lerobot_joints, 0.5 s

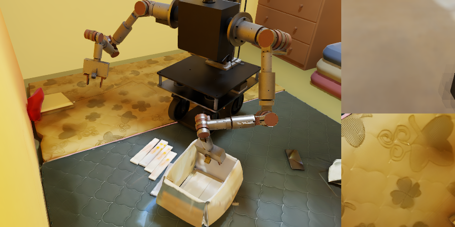R joints -78 52 103 -120 40 116 -19, 460 -451 359, 29 -1 -96, 61 -77 20, 72. L joints -108 -67 130 -85 -52 102 -51, 342 368 166, -47 -4 -88, 7 -100 1, 72. Camera 1320 938 1210, -62 -55 -56, -66 75 0
{"right_j1.pos": -78.3, "right_j2.pos": 52.3, "right_j3.pos": 102.7, "right_j4.pos": -119.9, "right_j5.pos": 40.1, "right_j6.pos": 115.7, "right_j7.pos": -19.3, "right_grip.pos": 100, "left_j1.pos": -107.8, "left_j2.pos": -67.3, "left_j3.pos": 129.9, "left_j4.pos": -85.4, "left_j5.pos": -51.8, "left_j6.pos": 102.2, "left_j7.pos": -51.3, "left_grip.pos": 100}

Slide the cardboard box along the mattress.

{"right_j1.pos": -78.3, "right_j2.pos": 52.3, "right_j3.pos": 102.7, "right_j4.pos": -119.9, "right_j5.pos": 40.1, "right_j6.pos": 115.7, "right_j7.pos": -19.3, "right_grip.pos": 99, "left_j1.pos": -103.6, "left_j2.pos": -65.3, "left_j3.pos": 129.9, "left_j4.pos": -92.0, "left_j5.pos": -51.3, "left_j6.pos": 102.5, "left_j7.pos": -53.7, "left_grip.pos": 100}
